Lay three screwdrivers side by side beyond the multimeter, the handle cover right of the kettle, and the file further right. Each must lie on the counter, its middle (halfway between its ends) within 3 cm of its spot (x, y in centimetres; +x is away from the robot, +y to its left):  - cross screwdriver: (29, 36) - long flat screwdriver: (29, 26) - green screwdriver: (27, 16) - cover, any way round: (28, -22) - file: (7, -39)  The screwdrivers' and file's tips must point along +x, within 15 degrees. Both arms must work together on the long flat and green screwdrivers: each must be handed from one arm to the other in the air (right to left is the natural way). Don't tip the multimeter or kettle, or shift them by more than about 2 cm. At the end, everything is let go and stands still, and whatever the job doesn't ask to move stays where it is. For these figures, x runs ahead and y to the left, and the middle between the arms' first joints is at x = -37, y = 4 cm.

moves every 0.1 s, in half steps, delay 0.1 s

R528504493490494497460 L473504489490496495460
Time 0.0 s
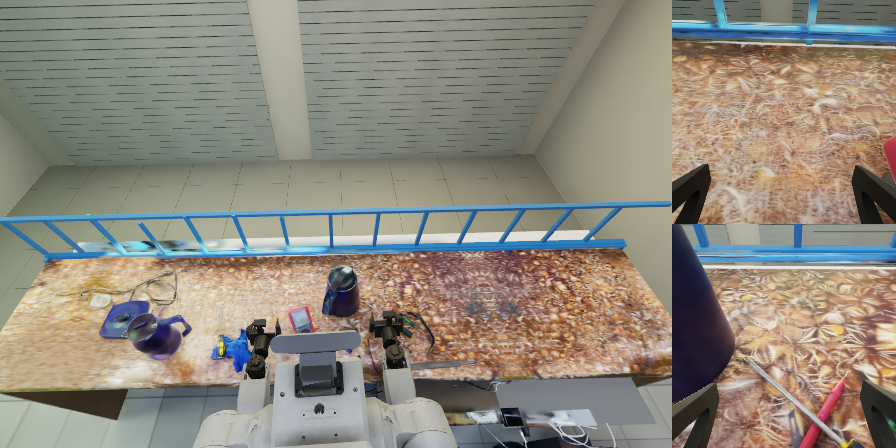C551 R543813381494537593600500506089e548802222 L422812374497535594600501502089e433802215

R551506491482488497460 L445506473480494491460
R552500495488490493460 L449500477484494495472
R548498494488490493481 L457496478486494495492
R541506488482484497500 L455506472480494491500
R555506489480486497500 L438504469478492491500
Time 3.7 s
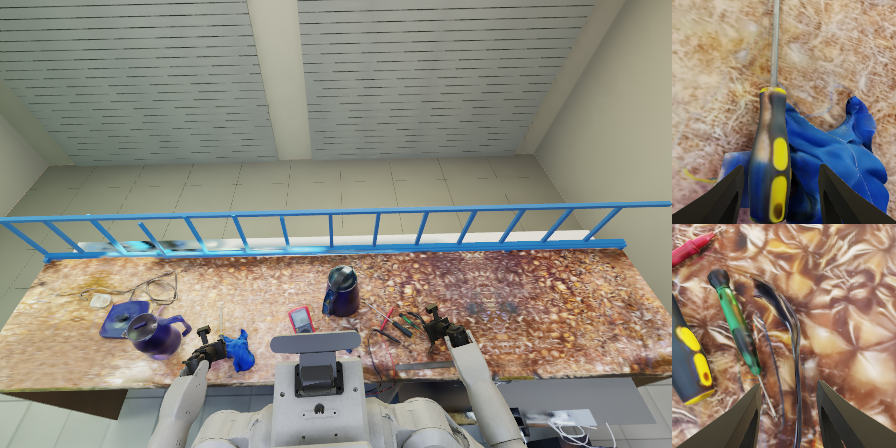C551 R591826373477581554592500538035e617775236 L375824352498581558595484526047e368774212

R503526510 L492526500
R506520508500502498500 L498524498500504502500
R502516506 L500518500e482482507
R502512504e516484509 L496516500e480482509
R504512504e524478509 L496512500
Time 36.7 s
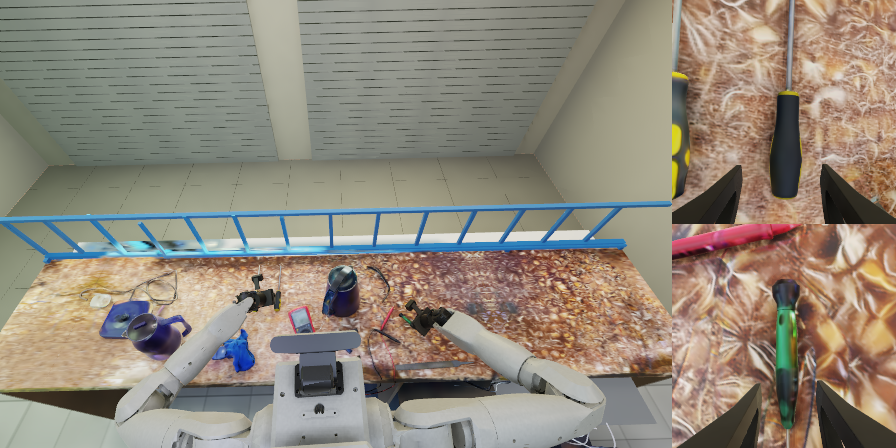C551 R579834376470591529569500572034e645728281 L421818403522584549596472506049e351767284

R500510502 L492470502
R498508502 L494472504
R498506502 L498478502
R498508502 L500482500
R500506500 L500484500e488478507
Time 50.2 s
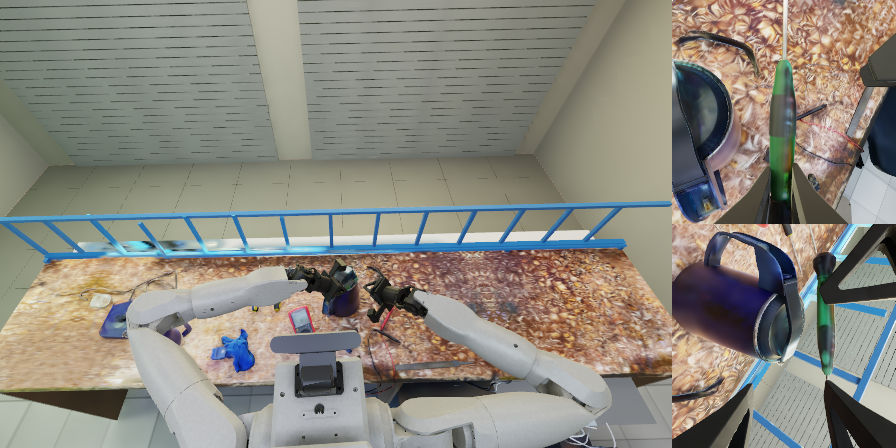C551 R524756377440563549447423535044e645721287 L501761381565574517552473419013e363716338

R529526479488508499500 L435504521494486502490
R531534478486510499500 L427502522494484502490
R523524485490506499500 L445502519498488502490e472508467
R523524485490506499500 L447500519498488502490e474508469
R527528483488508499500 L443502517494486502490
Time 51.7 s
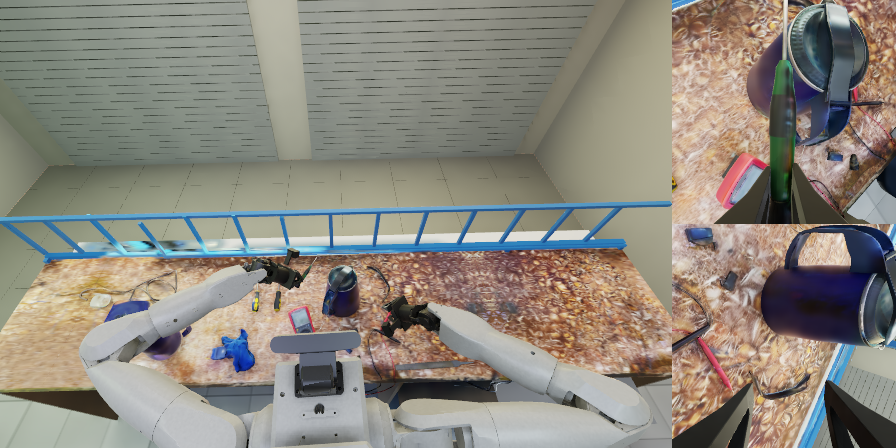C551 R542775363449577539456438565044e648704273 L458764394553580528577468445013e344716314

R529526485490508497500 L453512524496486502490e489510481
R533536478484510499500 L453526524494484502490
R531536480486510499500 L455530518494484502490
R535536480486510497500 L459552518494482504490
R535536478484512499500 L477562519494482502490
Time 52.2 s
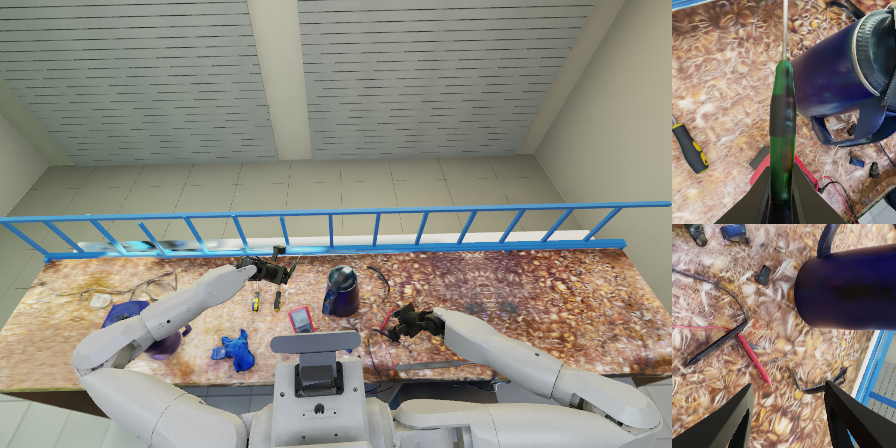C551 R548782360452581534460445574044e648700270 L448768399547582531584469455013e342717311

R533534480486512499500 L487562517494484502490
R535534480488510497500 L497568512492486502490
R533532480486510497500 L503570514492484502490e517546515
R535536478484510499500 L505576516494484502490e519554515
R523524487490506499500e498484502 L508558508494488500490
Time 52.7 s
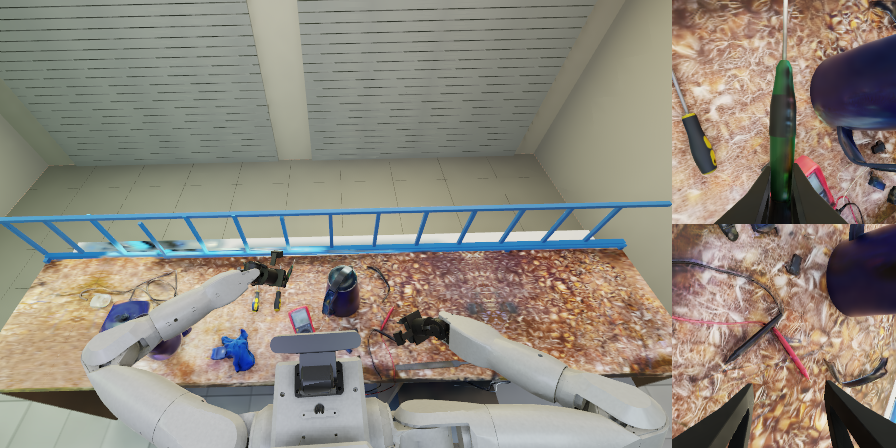C551 R556791354456585527467456584044e648696268 L445783405541584535590469470013e344723313

R523524487492506498500e498484502 L506570502492490500490
R527530479488508499500 L504570508494488502490
R533540472484512499500 L501572520496482502490
R525526483490508497500 L505548510496490502490e518540509
R521522485490506497500 L508554504494490502490e518546505
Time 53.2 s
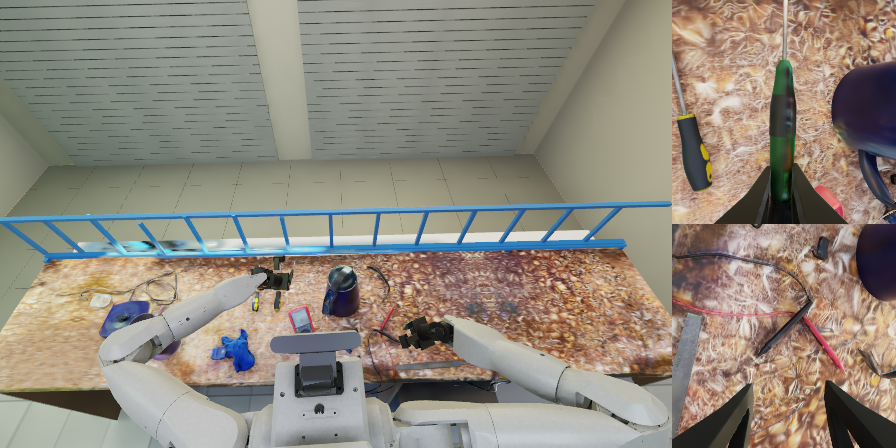C551 R562797350458588523472463589044e648694268 L445797407536587535593469481013e347730316

R527528481488508499500 L506568508492486500490
R533534480486510499500 L501588512492484502490
R525524485490508499500 L506558504494490502490
R523522485490506499500 L508554504496492502490e520540505
R527528481488508499500 L509560510496490500490e526548505
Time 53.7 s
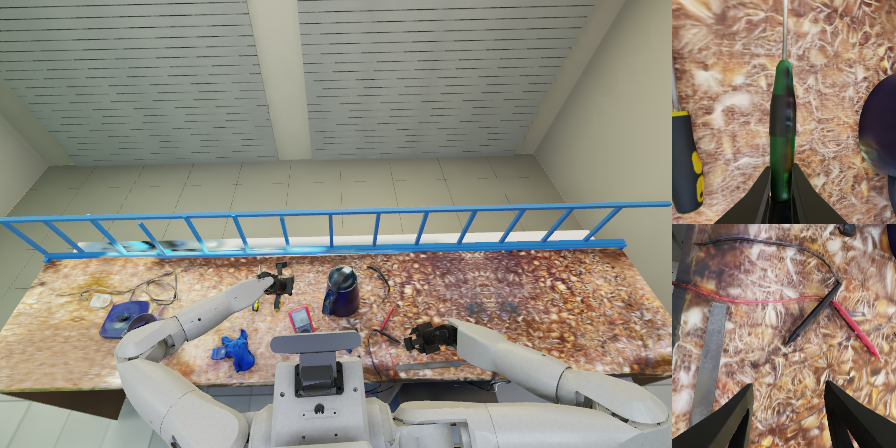C551 R567803347459590517477472593044e648693268 L446813409531589534595470492013e353740318

R533538476484510497500 L507576514496486500490
R539542472482512497500 L512594499494490502490
R539544472482514499500 L516588497494494502490
R533536478486510499500 L514560503e526544501
R529532479486508499500 L512538505e520540495
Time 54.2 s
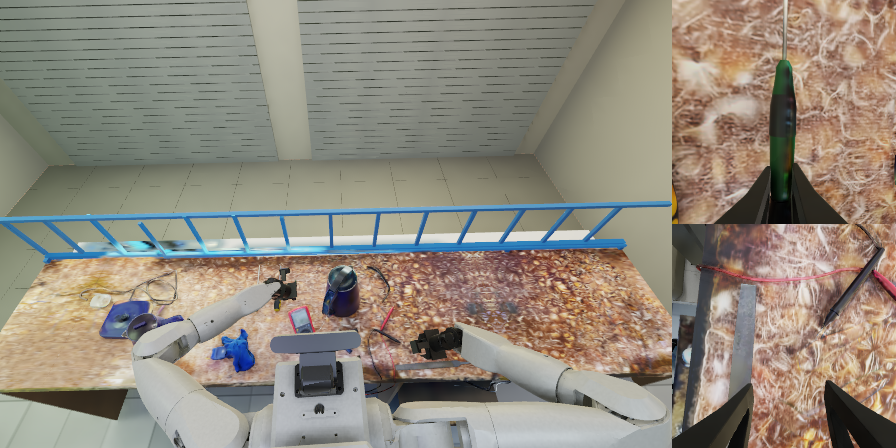C551 R576811341462592509486484598044e648694268 L447829411527590534596471500013e358749320

R525530481486508499500 L510532503
R523530481488508499500 L506538492
R515520487492506500500 L504524496
R511516489494504500500 L506510498
R512514491494504500500 L502504502
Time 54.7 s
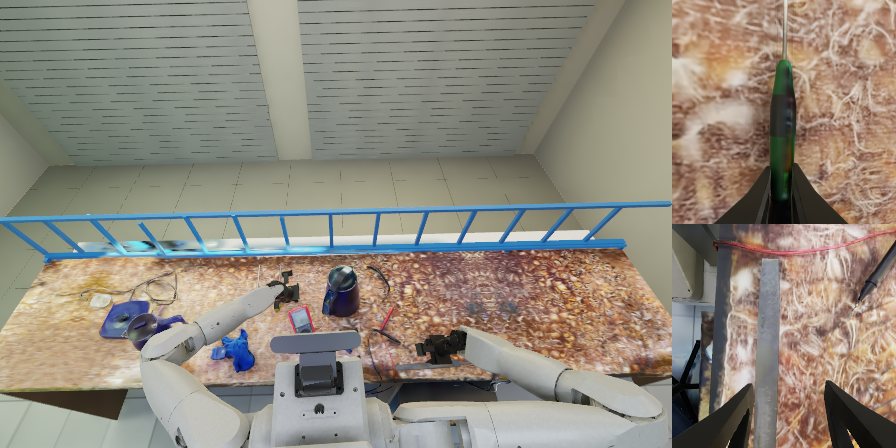C551 R581817337463593503491493599044e648695268 L448835412527590533596471501013e361754319

R514516491494504500500 L500502504
R512514491494504500500 L500504502e504514494
R504510492 Le504514492
R504508494496502500500 L502508496
R506510492496504500500 L500512494
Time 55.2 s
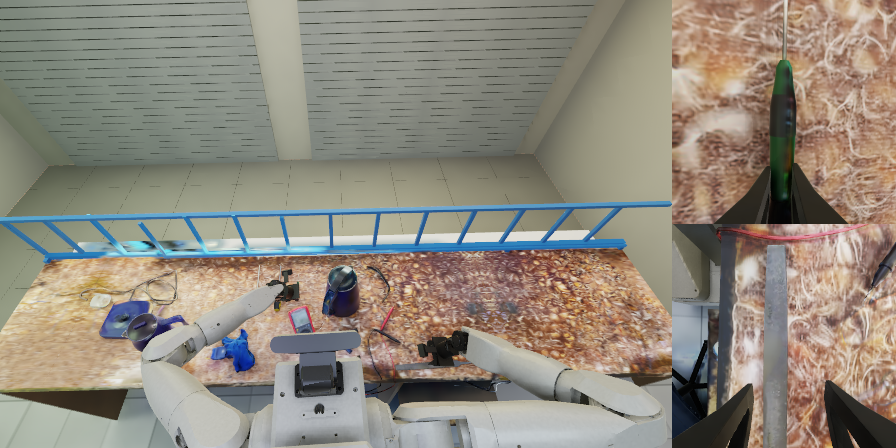C551 R583819336463593501493496600044e648696268 L449834413528590535595470501013e361756319

R508512490494504500500 L500510498
R506510492 L500506500
R504506496 L502502500500500500518
L502500500500500500518
L502500500500500500516
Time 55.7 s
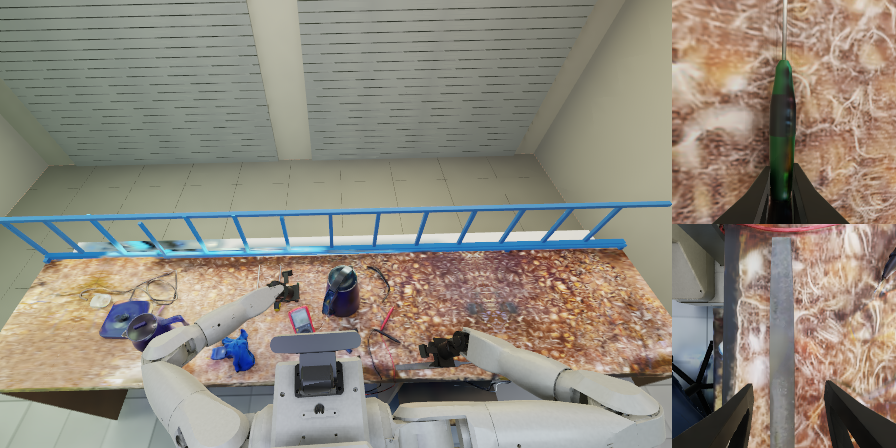C551 R585821335463593499495499600044e648696268 L448835413527590534596471501027e362756319

hold
hold
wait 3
R508520498501502490500 L490474497
R516540495501502482500 L480444495504498500500
R510538495501500484500 L478444495
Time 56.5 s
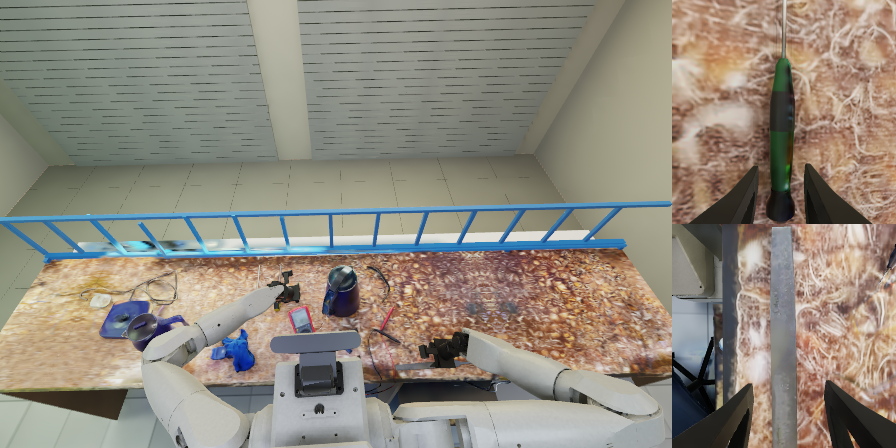C551 R587824335469595500496499600044e648698269 L448833410527590533596471501028e360755317

R502534494500500492500 L468434502508498500500
R504532500502500492500 L464432498510496501500
R506538500502500492500 L467426488510496499500e462480462
R502524498 L474450495508496500500e475490473
R496522498 L472456491508496500500
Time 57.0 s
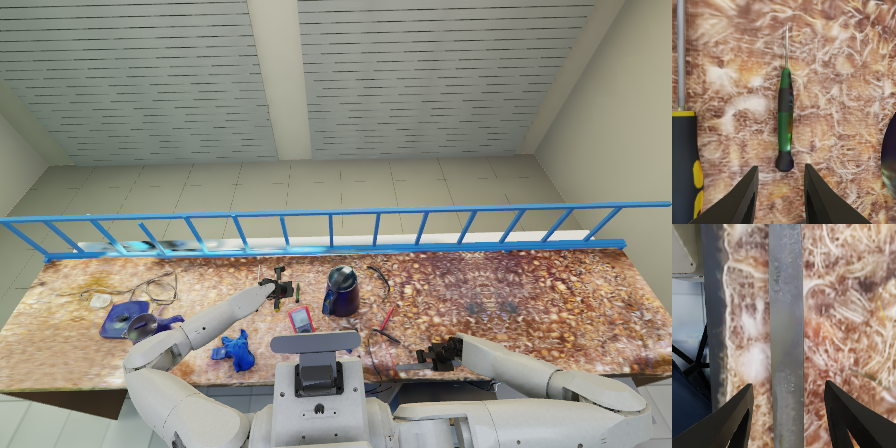C551 R588833333475597500497499600044e648704270 L441815412527587542595470501028e352749312

R500520502 L473464477508498502500
R502522504 L473450479512498501500
R498520502 L466450490512496501500
R498512500 L470458494510496501500
R500506500 L480468491506498500500
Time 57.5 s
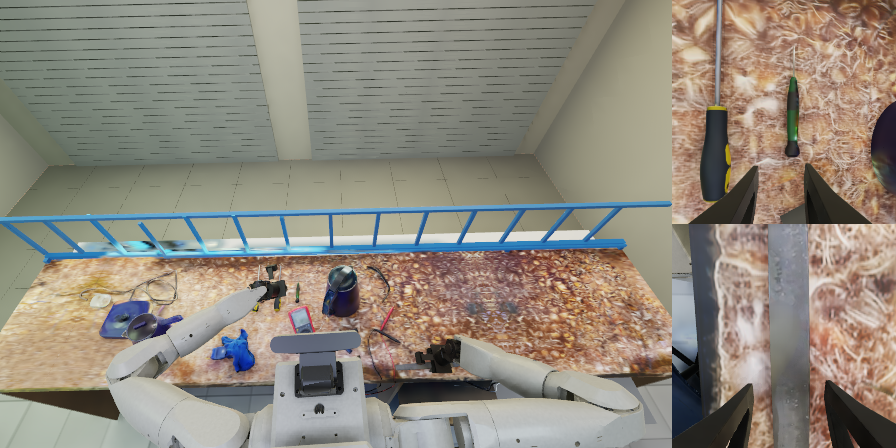C551 R588837333475597500497499600044e648708271 L436807407525584548596471501028e347745305

R500502502 L486474493506498500500
R500502502 L488476495
R500502500 L488478499504498500500
R500504500 L488480499504498500500
L490480499506498500500
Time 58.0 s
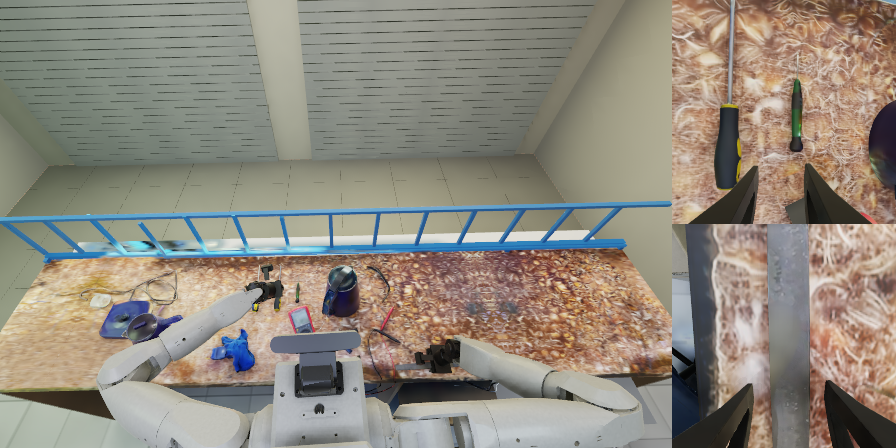C551 R588837334476597500496499600044e648708271 L434804405524583551596471501028e344743302

L492486500
R500504500 L494490502
R500506500 L498494502
R498508500 L500494502
R498508500 L500494502
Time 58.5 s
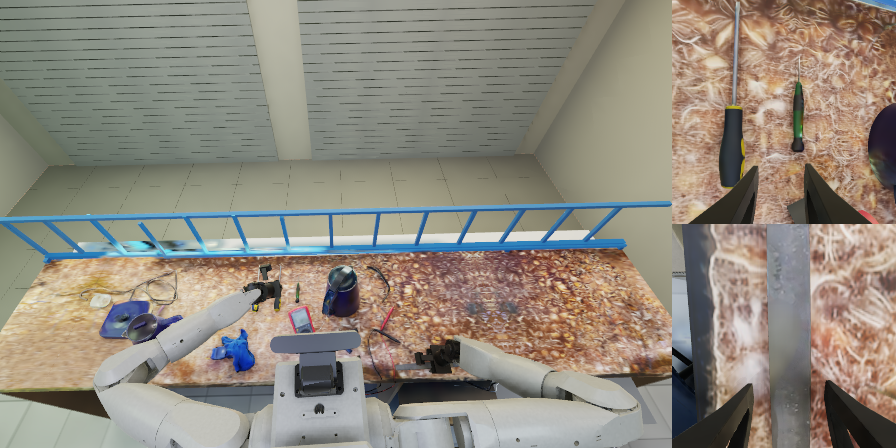C551 R588838334476597500496499600044e648709271 L433802405524582552596471501028e343742301

R498506500 L498494502
R498506500 L498496502
R498506500
R498506500
R498506500
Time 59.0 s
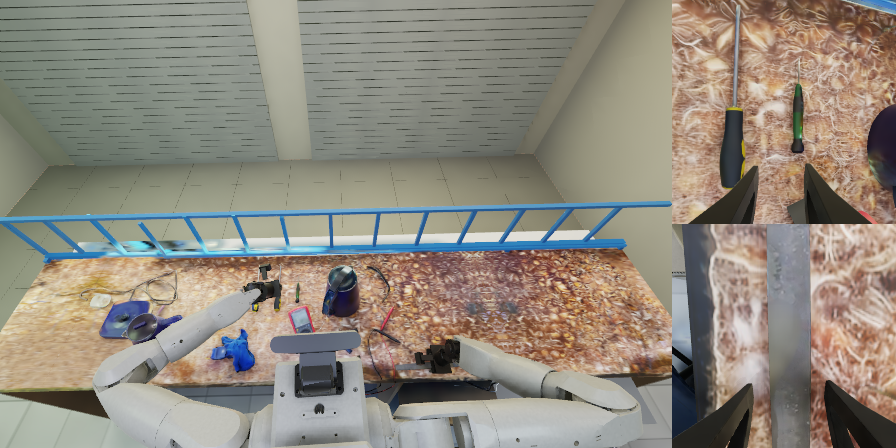C551 R588838334476597500496499600044e648709271 L433801405524582553596471501028e343741301

R498506500
R498506500
R498506500
R498506500500500498460
R498506500500500498460
R497504510504502500468
R499502514508502500476
R499502514508502500476
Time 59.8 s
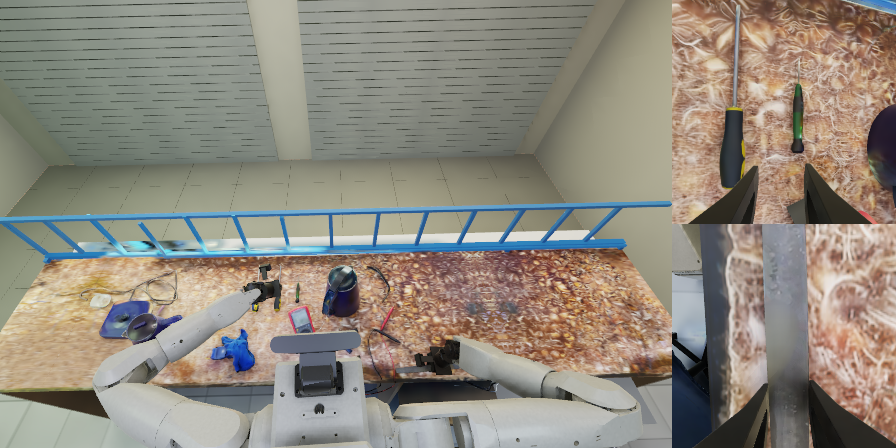C551 R589838331476597497496502600024e648709271 L433801405524582553596471501028e343741301

R497502514506500500476
R499474514
R499446514
R502424508
R505412510
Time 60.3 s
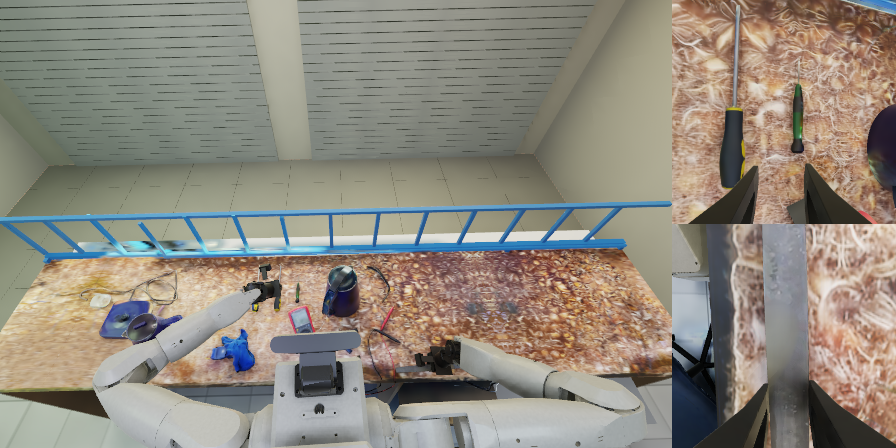C551 R588832331476597498496501600024e648705270 L433801405524582553596471501028e343741301

R505444510
R502476506
R496496502
R496498502
R500498502
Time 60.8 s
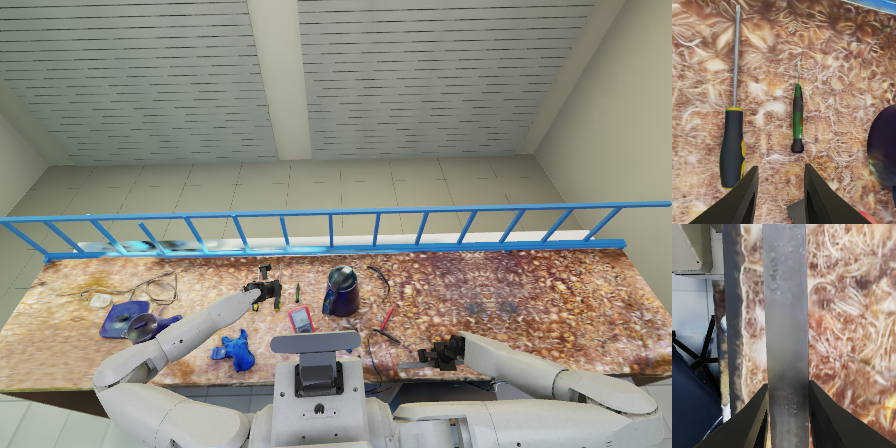C551 R589825332477597499496500600024e648697269 L433801405524582553596471501028e343741301

R500496504
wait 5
R501500518500516500490
R500500536500532500490
R504500548502540500490
R501500552502538500490
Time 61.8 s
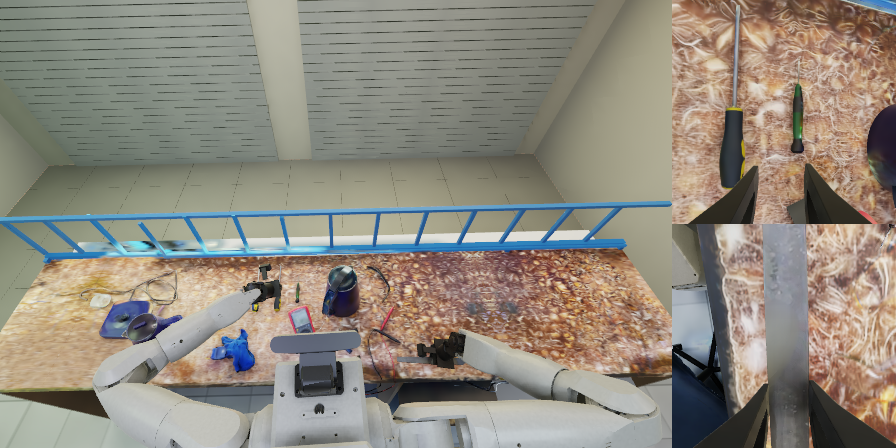C551 R588824338476597503514500599024e648699269 L433801405524582553596471501028e343741301

R504500548502538498490
R504502548502538498490
R502500548500538500490
R500500546500538500490
R501500550502538498490
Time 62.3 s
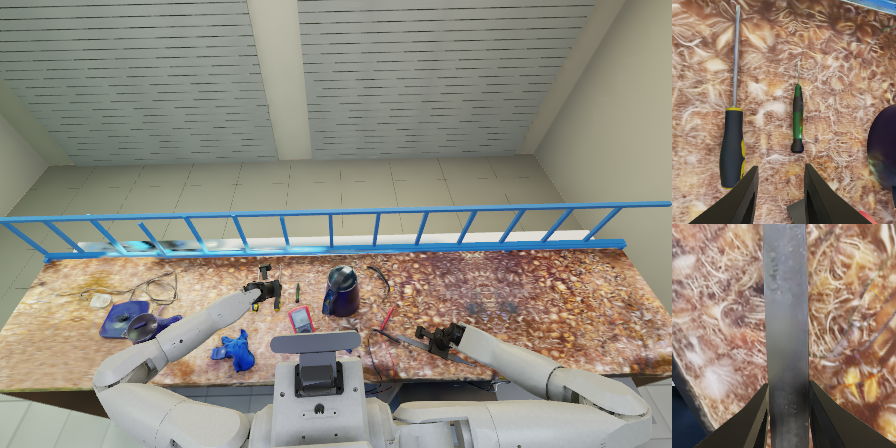C551 R589824348479597510544500590024e648705271 L433801405524582553596471501028e343741301

R502500548502538500490
R502500548500538500490
R504500548500538500490
R502500548500538500490
R500500546500536500490
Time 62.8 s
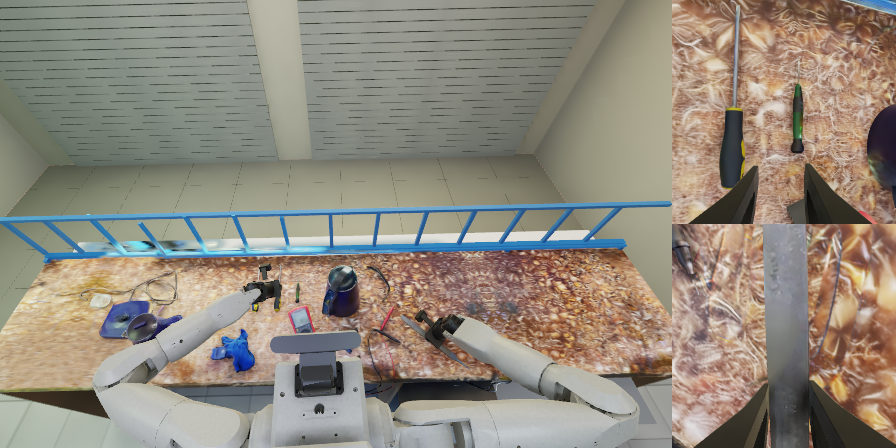C551 R590824359484597517572500569024e648712274 L433801405524582553596471501028e343741301

R502500546500536498490
R500500548502538500490
R500500548502538500490
R502500546500536500490
R500500548500536500490
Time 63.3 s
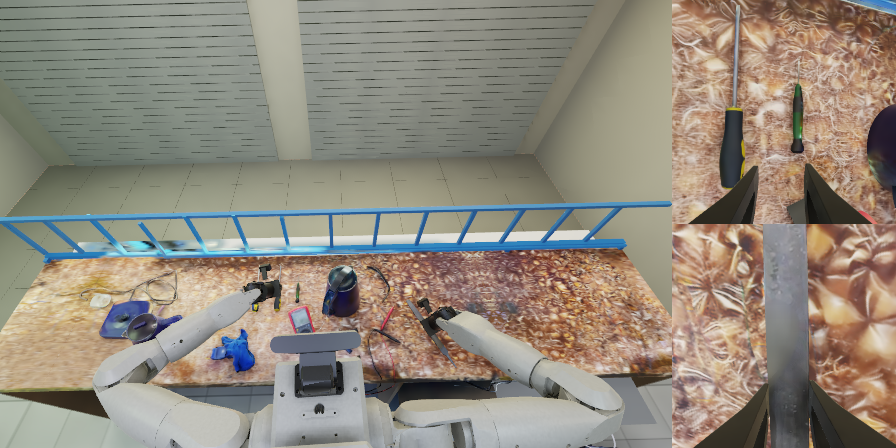C551 R590824370491597522591499541024e647720278 L433801405524582553596471501028e343741301

R500500548500538500490
R498508544500536500490
R496514542500532502490
R496532530500522500490
R499540518500512500490
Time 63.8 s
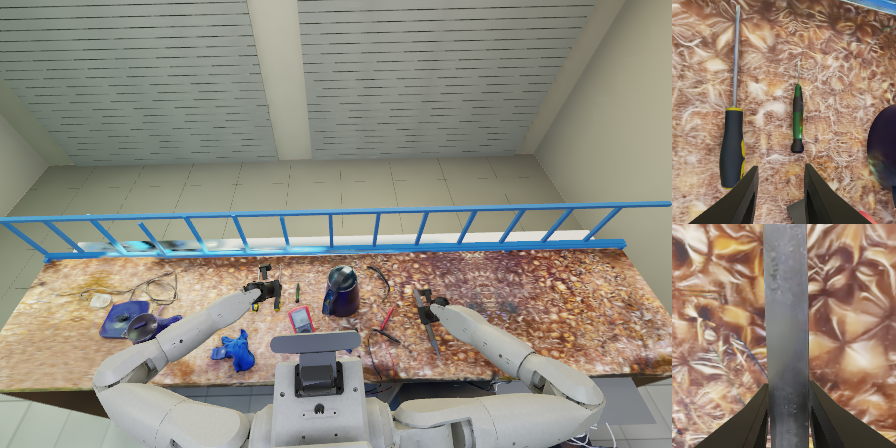C551 R590826380498597523599500511024e644729283 L433801405524582553596471501028e343741301

R499540510500508500490
R500530502
R502524500
R504524496
R504522498
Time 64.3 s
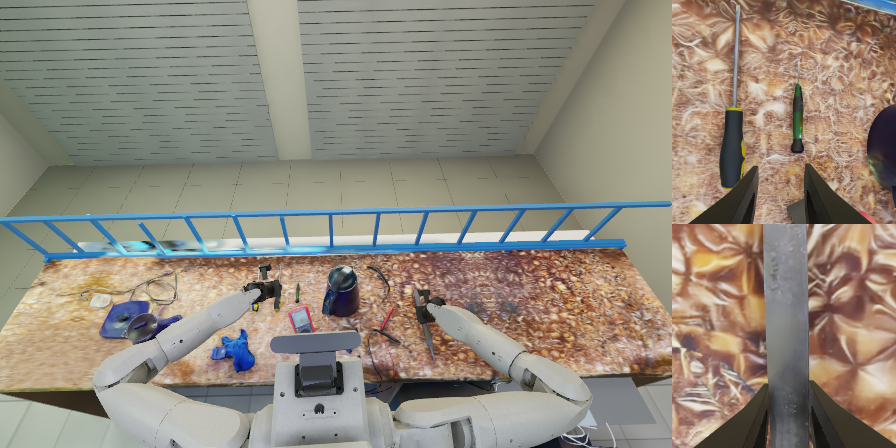C551 R590833383499597523600500506024e642735286 L433801405524582553596471501028e343741301

R502520498
R500520498
R502516498
R502514498
R502512496
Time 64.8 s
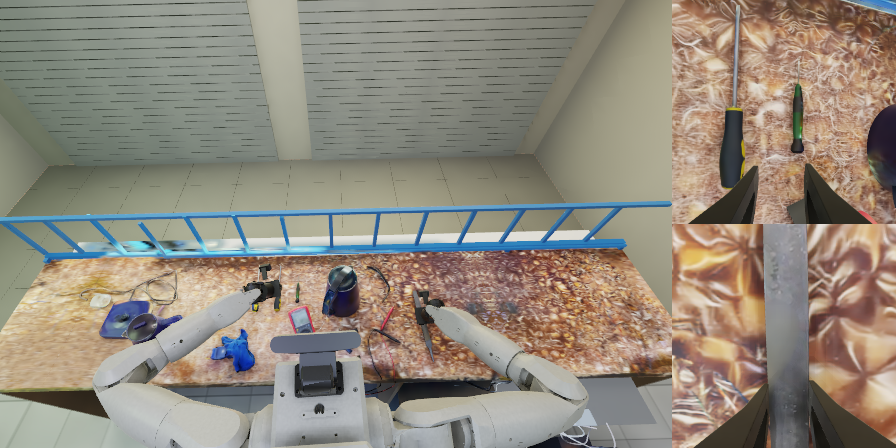C551 R590837383499597523600500506024e641737286 L433801405524582553596471501028e343741301

R502512498
R504508496500502498520
R504504496500502498520
R504502496500500498519
R500504496
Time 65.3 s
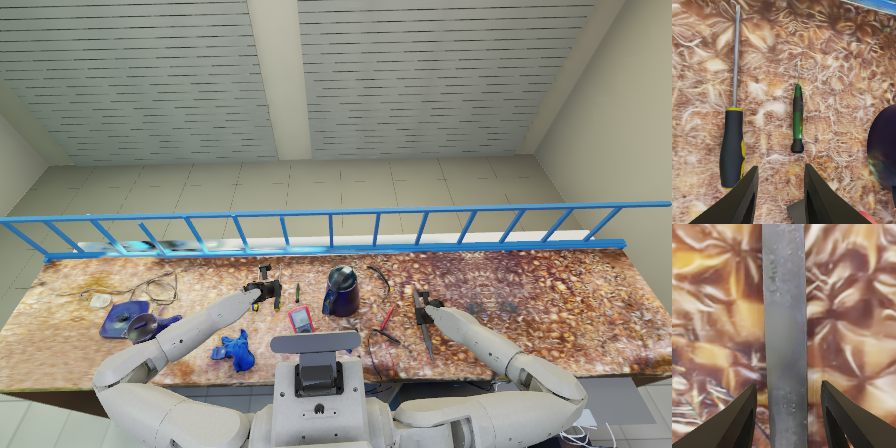C551 R590837383499597524600499505042e641737286 L433801405524582553596471501029e343741301

R502506496
R502506494
R502506494
R502504496
hold
R502476496
R500452496502500500500
R503426490508500500500
R508412492514500501500
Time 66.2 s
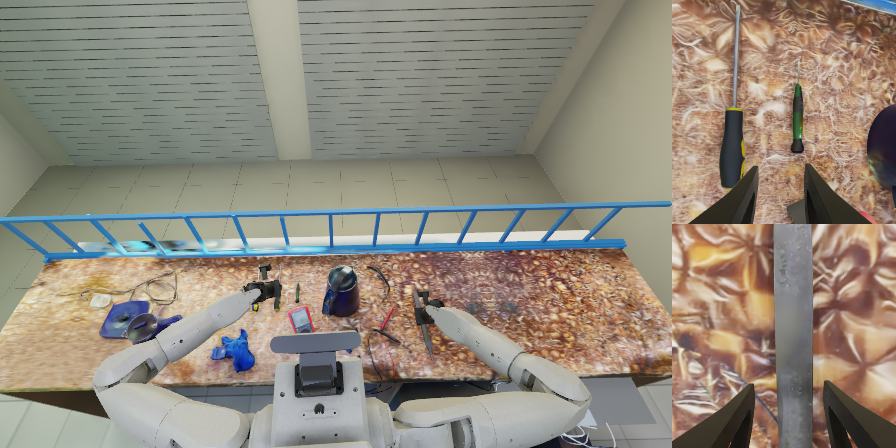C551 R589832382499597525600500505043e643734285 L433801405524582553596471501029e343741301

R509410482520500501500
R509414476522500499500
R509428474520500499500
R509444474516500499500
R507470484508500498500
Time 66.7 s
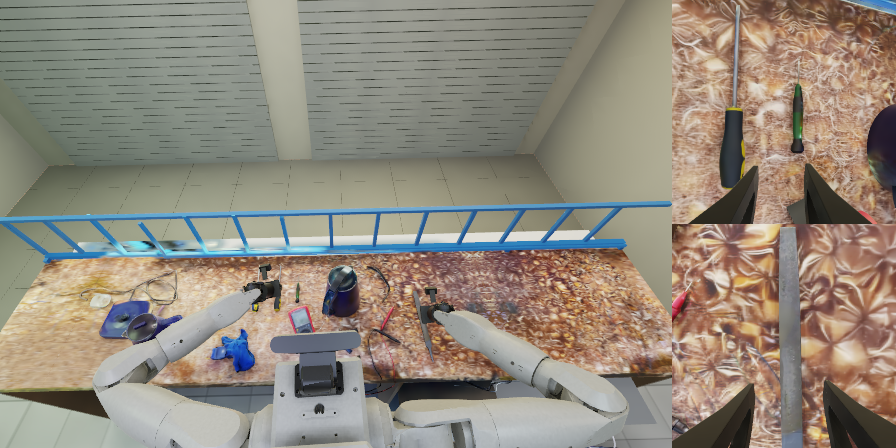C551 R590812379498591541600500505043e647716277 L433801405524582553596471501029e343741301

R504492492
R498504498
R498504498
hold
hold
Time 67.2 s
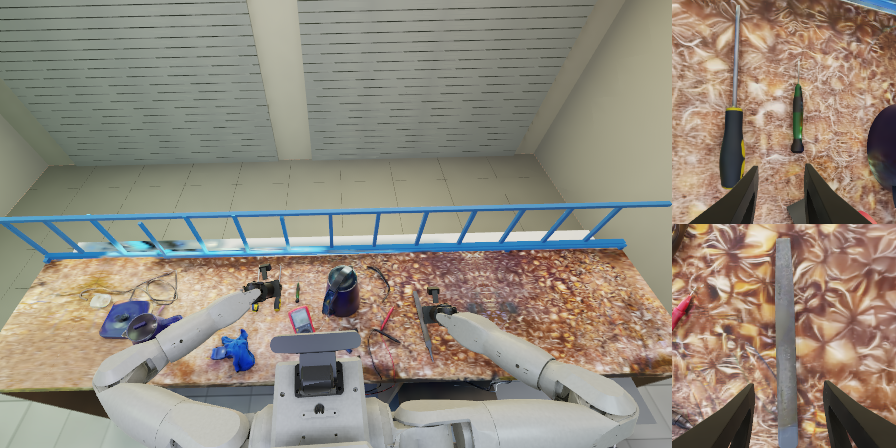C551 R591809378498590544600499505043e648711275 L433801405524582553596471501029e343741301

hold
hold
hold
hold
hold
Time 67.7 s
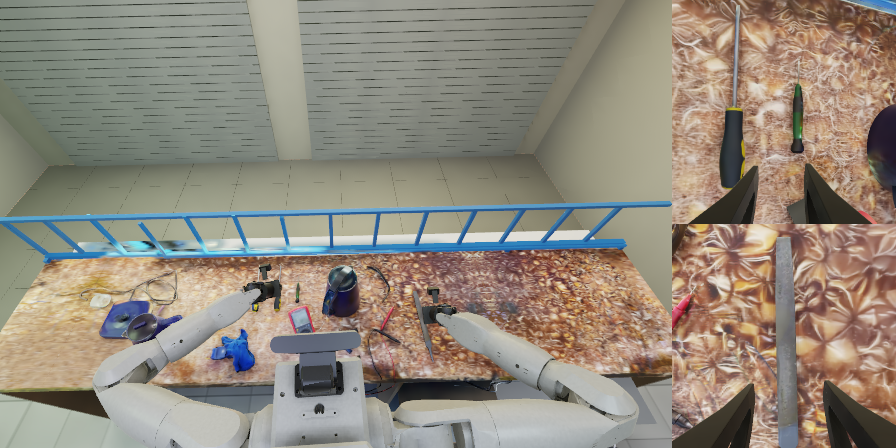C551 R591809378498590544600499505043e648711275 L433801405524582553596471501029e343741301

hold
hold
hold
hold
hold
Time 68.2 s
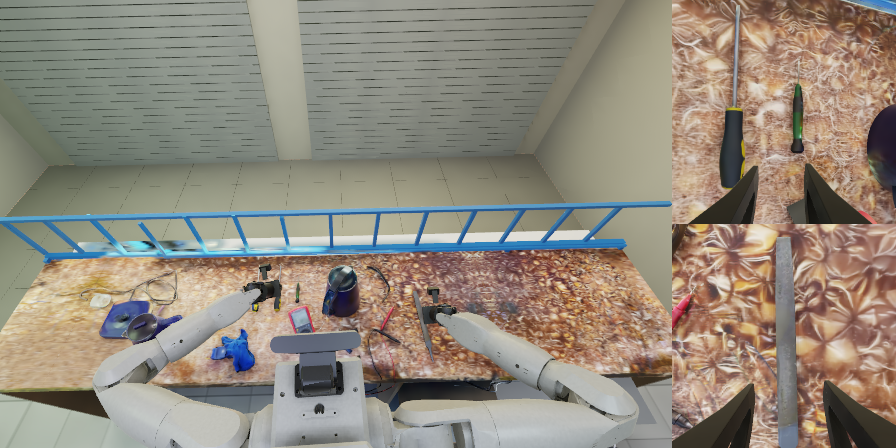C551 R591809378498590544600499505043e648711275 L433801405524582553596471501029e343741301

done
